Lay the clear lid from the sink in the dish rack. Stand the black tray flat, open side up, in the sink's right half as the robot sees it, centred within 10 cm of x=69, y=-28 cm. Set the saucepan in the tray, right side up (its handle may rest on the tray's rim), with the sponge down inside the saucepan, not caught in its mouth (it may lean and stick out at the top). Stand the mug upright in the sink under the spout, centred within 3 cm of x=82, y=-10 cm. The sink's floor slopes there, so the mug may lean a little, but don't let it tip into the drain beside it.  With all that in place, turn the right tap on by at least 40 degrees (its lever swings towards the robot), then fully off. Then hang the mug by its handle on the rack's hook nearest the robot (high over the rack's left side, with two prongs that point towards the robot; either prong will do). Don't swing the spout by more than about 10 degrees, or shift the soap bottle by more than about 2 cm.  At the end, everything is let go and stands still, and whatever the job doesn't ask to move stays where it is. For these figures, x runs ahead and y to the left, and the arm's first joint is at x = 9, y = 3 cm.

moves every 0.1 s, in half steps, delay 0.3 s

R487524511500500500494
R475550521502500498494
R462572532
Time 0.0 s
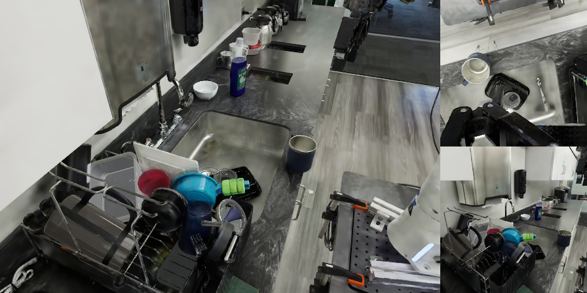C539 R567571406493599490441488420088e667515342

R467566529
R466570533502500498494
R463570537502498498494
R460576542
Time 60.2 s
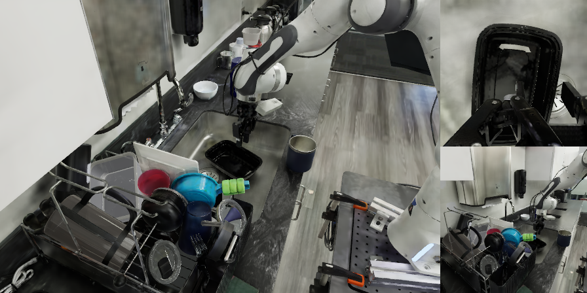C539 R520674466491596475444474421048e590537415

R496398362470478514500
R494400363472478514500
R491402365474480515500
R489402364474480515500
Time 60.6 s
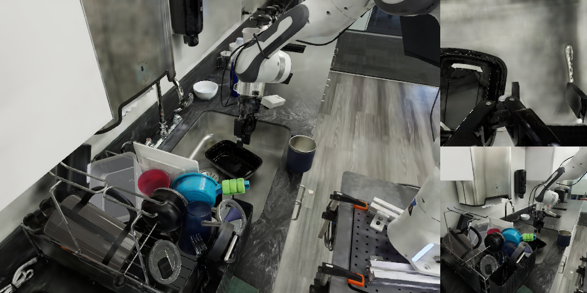C539 R518660446490591460454460421056e595527409

R490412379476482515500
R491422395479484514500
R492430408480486514500
R494446437485488513500
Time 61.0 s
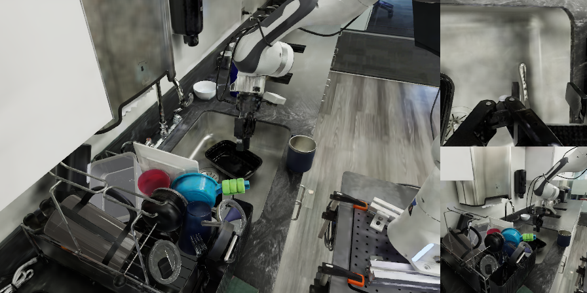C539 R516648425490585448462449423056e598520401

R493448439487488513500
R490444434485488513500
R486438423483488513500
R487446440485490513500
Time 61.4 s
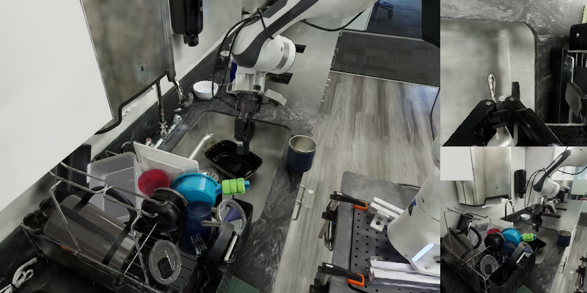C539 R515641413491581442468443425056e599515396

R485444437487490513500
R486440433485488513500
R484438427485488513500
R485444439487490513500
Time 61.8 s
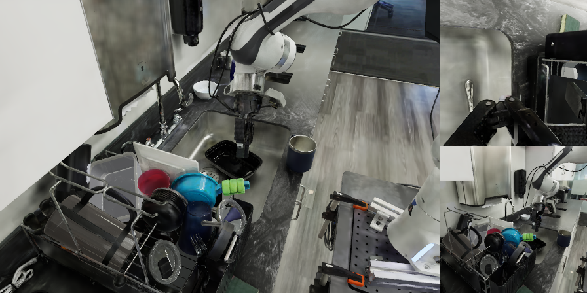C539 R514636404492577437471438427056e600514392

R486448446489490514500
R486452452489490512500
R487456456489492512500
R486458460489492512500
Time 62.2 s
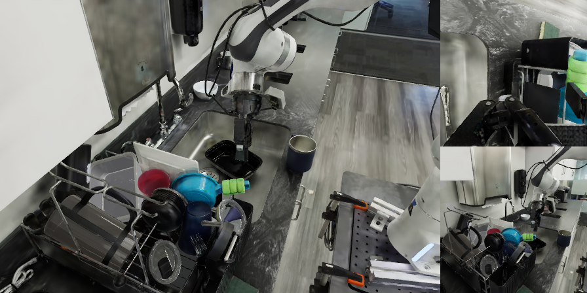C539 R513630393493573432476433430056e601511389

R487462466492492510500
R486464472492494510500
R485466476493494511500
R486468479493494511500
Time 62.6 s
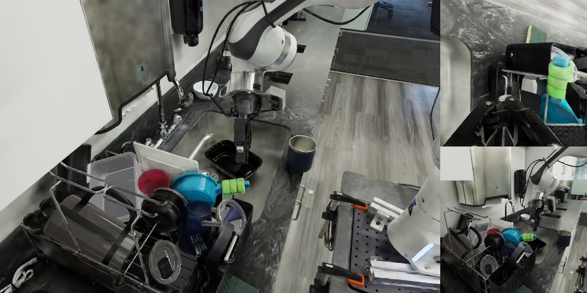C539 R513626387494570429478430432056e602510386

R486468479493494511500
R486468479493494511500
R487470483493496511500
R489472487493496511500
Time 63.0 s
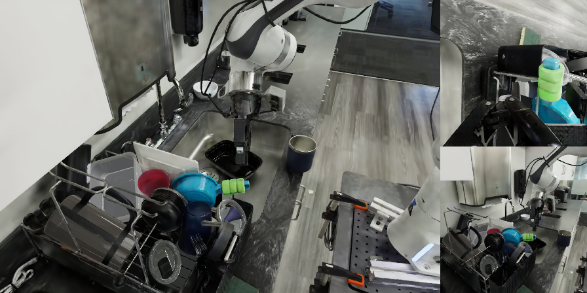C539 R512625385494569428480429433056e602510385

R490474492494496509500
R489476493496496509500
R487476495496496509500
R487476495496496509500
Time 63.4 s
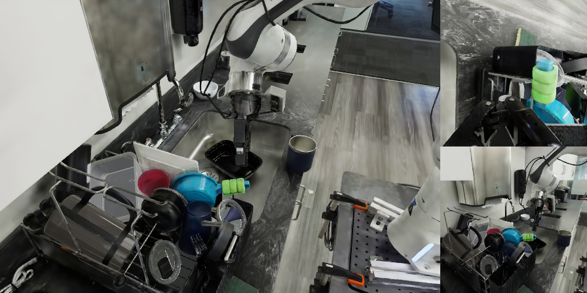C539 R512624383494569428480428433056e602510385

R488478497496498507500
R490484500497498505500
R493490503
R495496503
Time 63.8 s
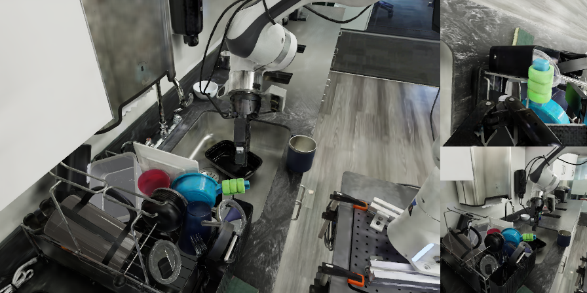C539 R511622382493568427483427434056e602509384

R497500503
R497502503
hold
hold
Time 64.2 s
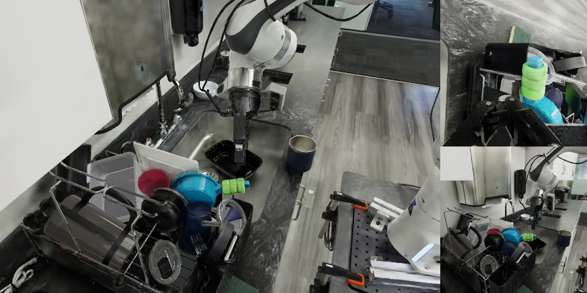C539 R511621382493567426484426434056e603509384

hold
hold
hold
hold
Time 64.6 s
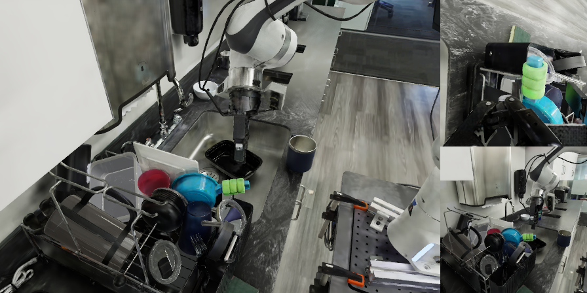C539 R511621382493567426484426434056e603509384

hold
hold
hold
hold
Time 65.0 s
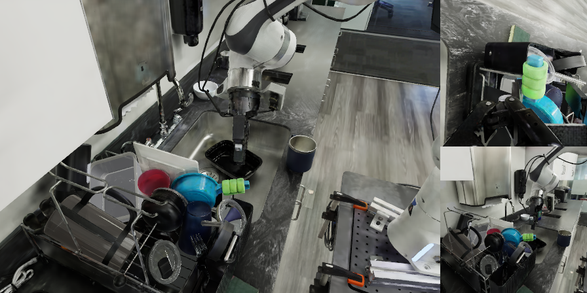C539 R510621382493566426484426435056e602510384

hold
R500518480
R500532461
R499544451
R499542459
R498542465
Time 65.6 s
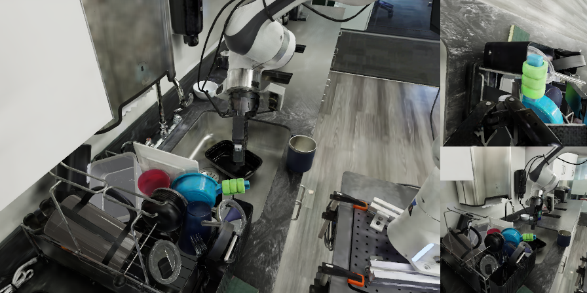C539 R510622381493566425485425436056e602510385

R497540469
R496538472505502503500
R497534477505502503500
R497530479505502503500
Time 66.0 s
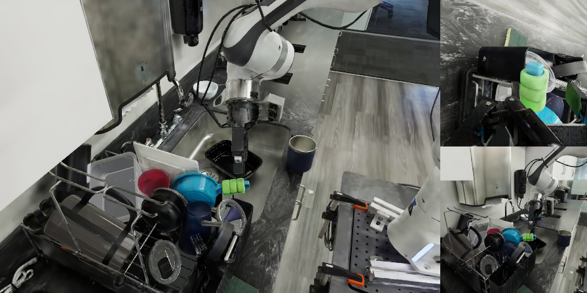C539 R510626375494565424484424436056e601510385

R498528481506504501500
R498528481506504501500
R498528481506502501500
R498528481
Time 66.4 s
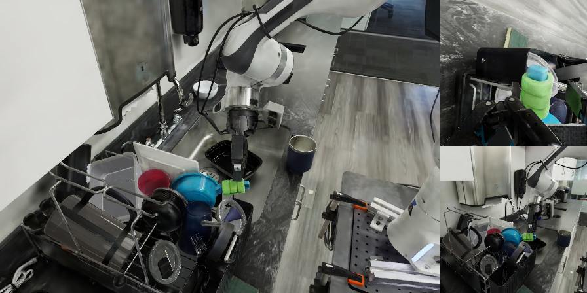C539 R510628372494565424485424436056e600511386

R498526483
R499522487506504501500
R500518492506504501500
R501516496506504501500
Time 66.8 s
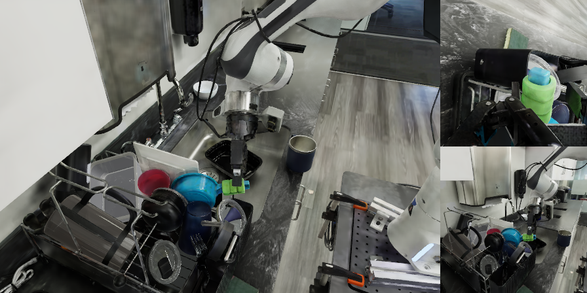C539 R509630370494565424485424436056e599511386

R501516496506502501500
R501514496506502501500
R503512497
R502508498
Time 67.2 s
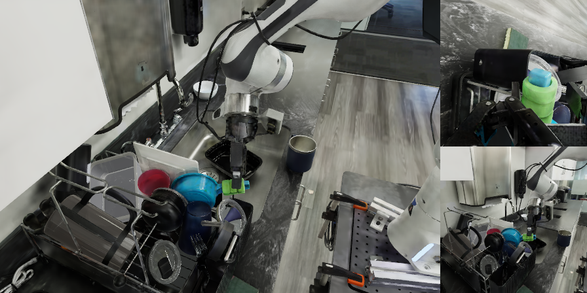C539 R509631369494565424484424436056e599511386

R504502501
R503498503
R503496505
R502496502
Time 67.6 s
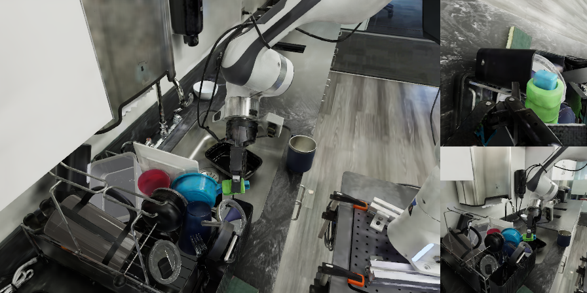C539 R509633368493566425484425435056e598511385

R502496500
R502496498
hold
hold
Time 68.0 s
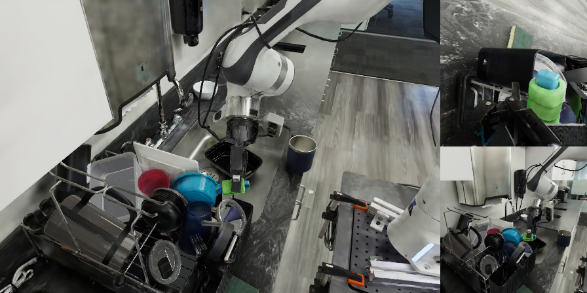C539 R509633369493567426484426435056e599511385

hold
hold
hold
R500500500498500500460
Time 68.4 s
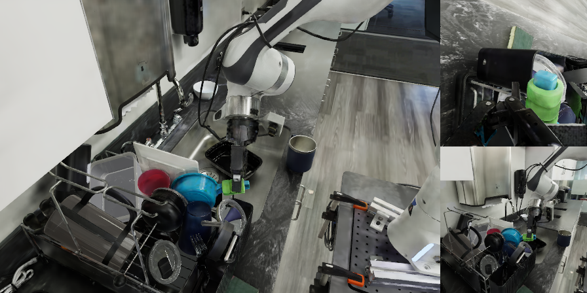C539 R509633369493567426485426434056e599511384

R500500500498500500460
R500500500498500500460
R500500498498500500460
R500500498498500500466
R500500498498500500468
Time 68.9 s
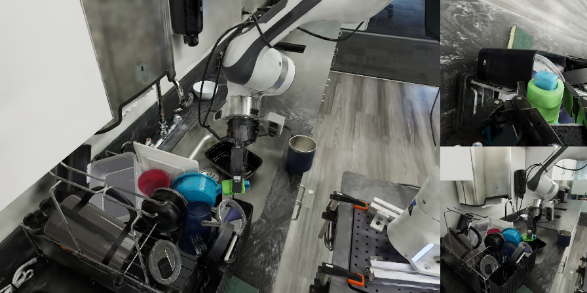C539 R509633369493567426484426434039e599511384

R500500498498500500468
R500500498498500500468
hold
hold
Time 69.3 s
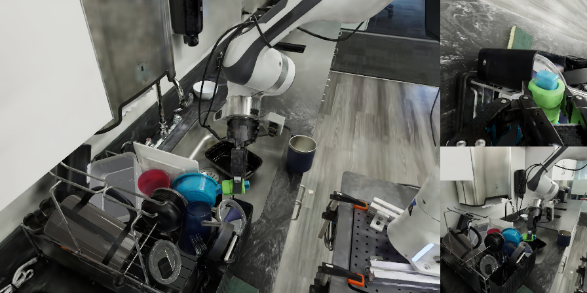C539 R510633369493567426484426435032e599511384

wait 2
R499488506
R498478510
R500438510
R502400509
R514368503
R526350495506502501490
R549346484508502500490
R564346478509504498490
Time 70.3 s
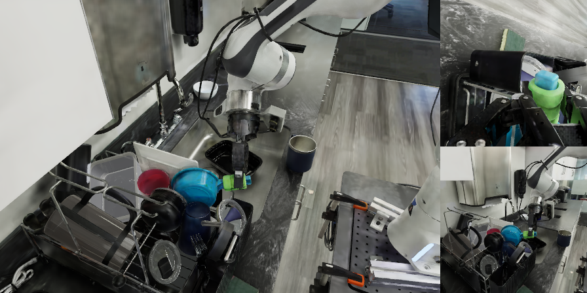C539 R510624369493564423486423438032e602509380

R577362486511506496490
R584380498513508497490
R579418532522512493490
R571452559529514490490
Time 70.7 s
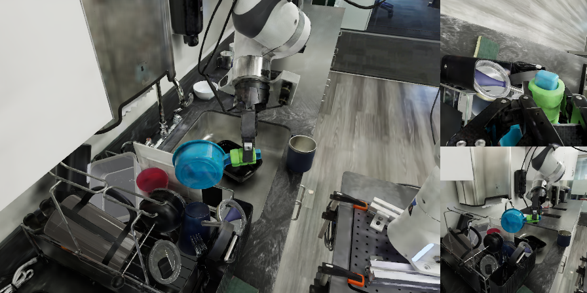C539 R516600366494563423488423437032e612504366

R565478578532514487490
R560498591534512485490
R554510598535512483490
R549514601535512483490
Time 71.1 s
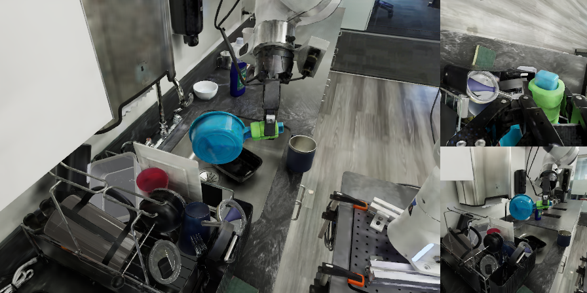C539 R525589369492569428485428432032e620502353

R534512579528510486490
R520522582532510487490
R512532591538512486490
R510540603542512487490
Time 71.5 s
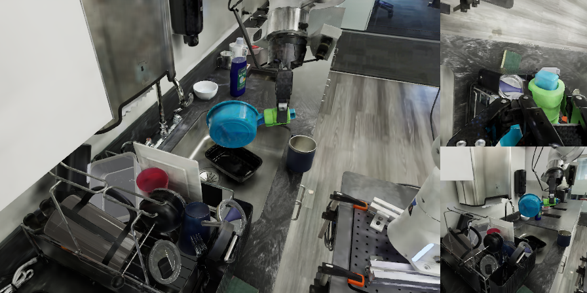C539 R532590381494578438479438424032e623503349

R504552603542512485490
R498562600542512485490
R493572597540512484490
R491560578534510487490
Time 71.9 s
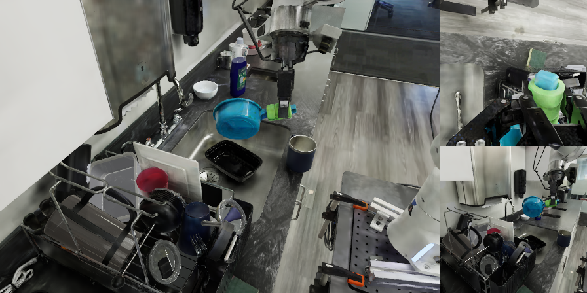C539 R535593392496586449473450418032e622503349

R490560580531510489490
R489562586534510487490
R487568593538512488490
R488558579533510489490
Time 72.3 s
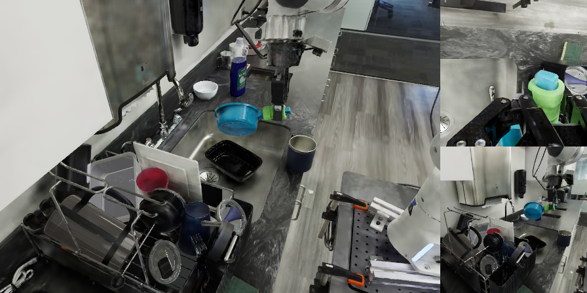C539 R535603403499593464467466412032e620502352

R486560579533510489490
R486560583535510489490
R482566590537510490490
R483554576530508492490
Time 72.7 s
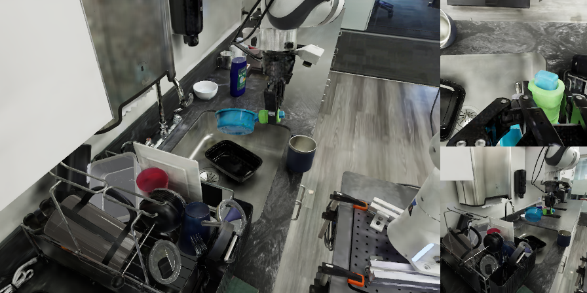C539 R534612413503597477462480410032e617502357

R481558576530508492490
R480560580535508491490
R477566585537508492490
R476556569530506494490
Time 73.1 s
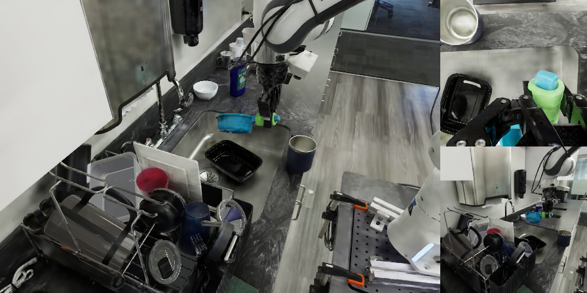C539 R534620422508599490457495410032e614503363

R473560566530506496490
R472562570531506497490
R468568577534508495490
R466556562527506498490
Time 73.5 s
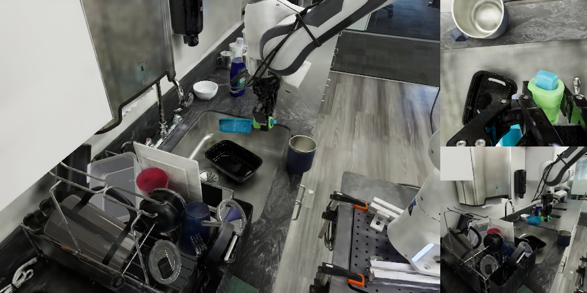C539 R534628431514599503455509411032e611504370

R462560561524504501490
R459566565522504501490
R458572568524504501490
R459562554518502502490
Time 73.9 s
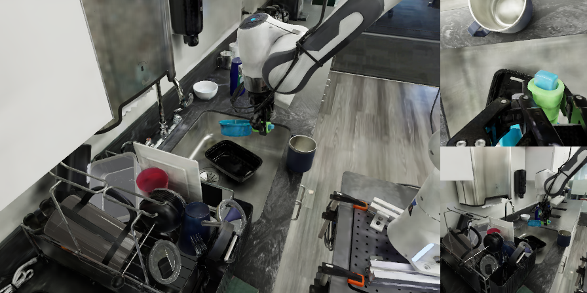C539 R534639440520597517453524415032e606507381

R456568552518502504490
R457572556520502502490
R456578560524502501490
R456568550520502502490
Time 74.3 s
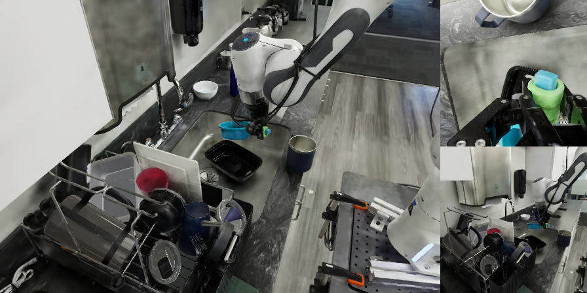C539 R534648447524594524452533419032e602512390

R457574548520502504490
R458576550520502502490
R459580554522502503490
R459572546518500502490
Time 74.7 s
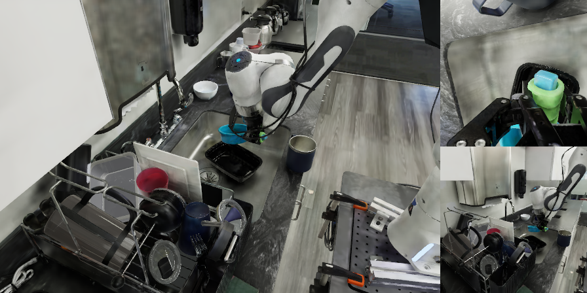C539 R534657453527591531452541422032e596517397

R460568542518500504490
R461558538516500503490
R463550537516500503490
R464542533516500503490
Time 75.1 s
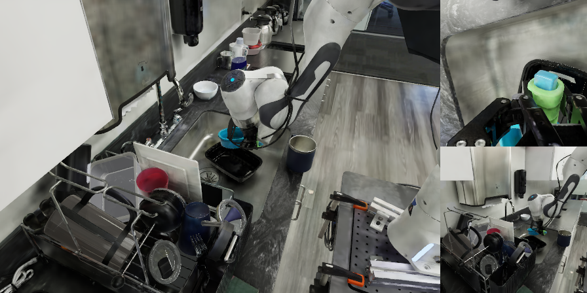C539 R533669459530588538451548427032e589525403

R467536529514498503490
R468528524512498503490
R470524522512498503490
R471520520512498503490
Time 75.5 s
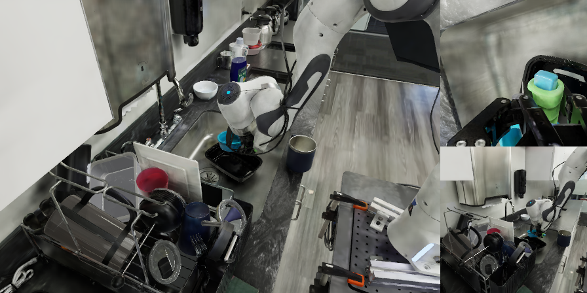C539 R531676463531586541450552430032e585531406

R473520519512498503490
R473520519512498503490
R476518515510498502490
R477512513510498502490
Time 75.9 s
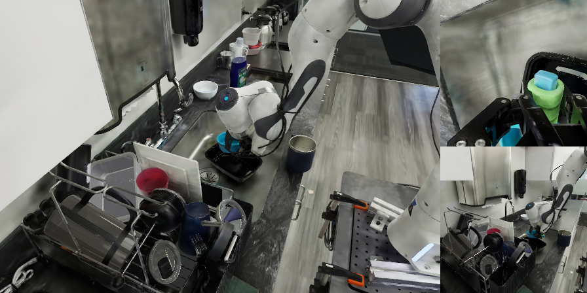C539 R531678465531585543450553431032e583533407

R475508511508496502490
R475504509507496504490
R475502509507496504490
R478502507507496504490
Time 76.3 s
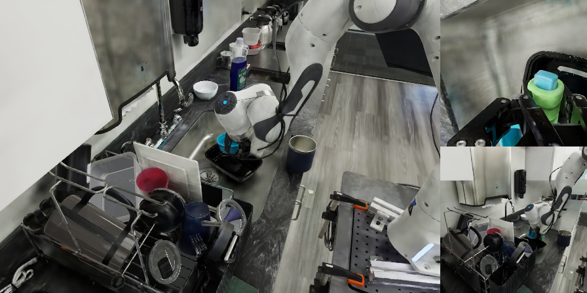C539 R531680466532584544450554432032e582535408

R480502506505498503490
R487504503
R493504503
hold
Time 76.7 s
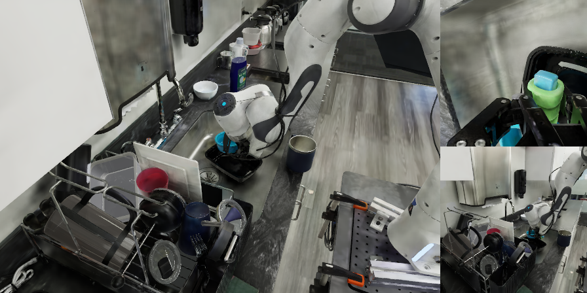C539 R529680467531583546451556433032e581536408

hold
hold
hold
hold
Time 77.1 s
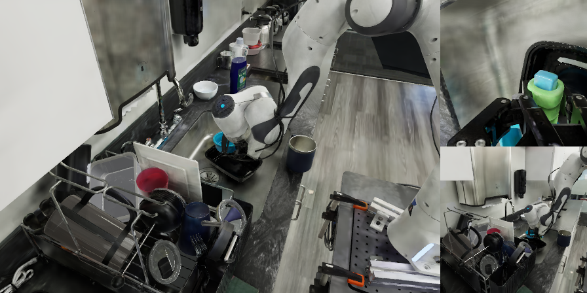C539 R528681467530583547450556434032e580537408

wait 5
R501528496
R499556496500504500490
R499560496
R495570497
R492568500500504502490
R489564502
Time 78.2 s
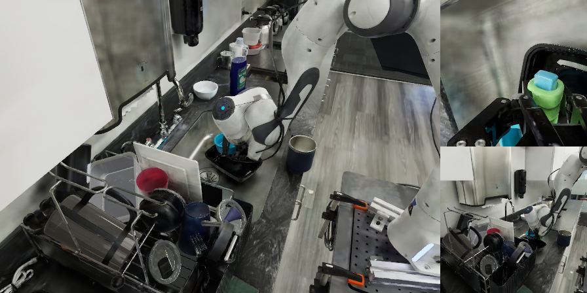C539 R528684467531583547450556434032e579538408

R489554504
R488546506
R489538504
R491532504
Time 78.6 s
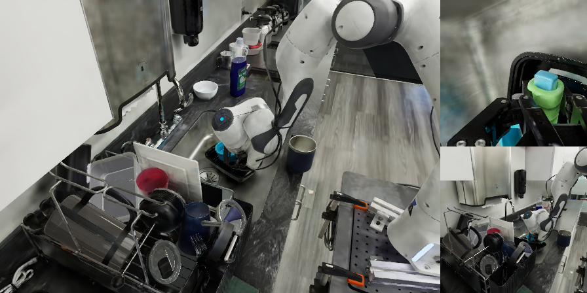C539 R529693466532583546449556435032e576544410

R491524504
R491522504
R491524502
R493526503
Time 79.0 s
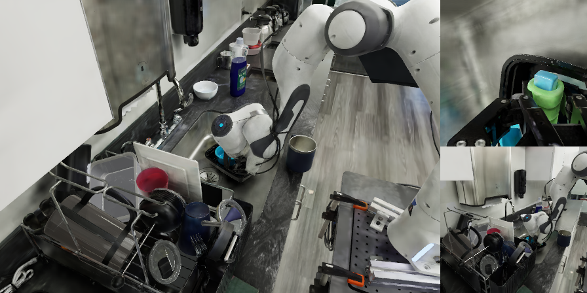C539 R529697466533583546448556435032e574548411

R494526501
R493520503
R493514503
R493510503
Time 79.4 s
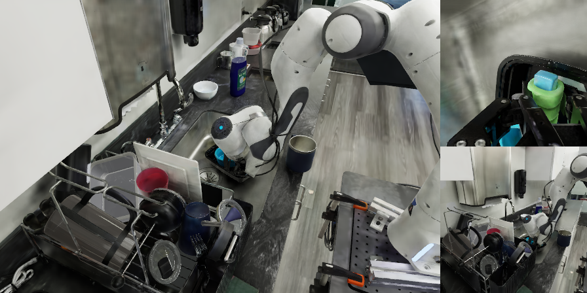C539 R529700466532583546448556435032e573550412

R493508503
R494506501
R496506501
R496504499
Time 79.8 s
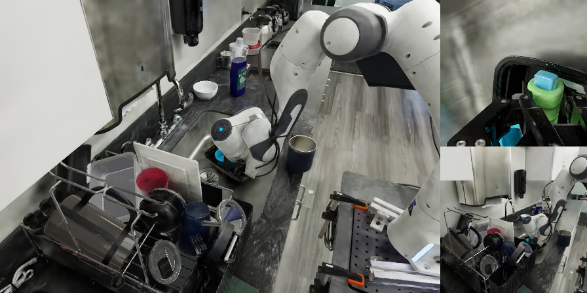C539 R528701466532583546448556435032e573551412

hold
hold
hold
hold
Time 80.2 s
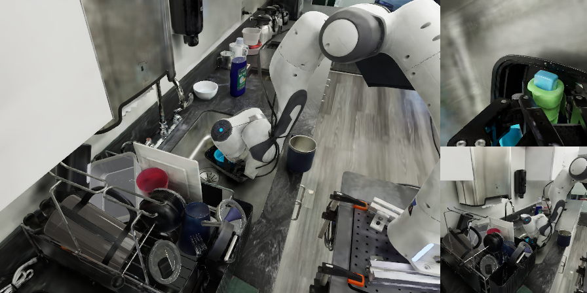C539 R528702466532583546448556435032e572552412

R502502500498502500516
R502502500498502500516
R502502500498502500516
R502502498498500500509
hold
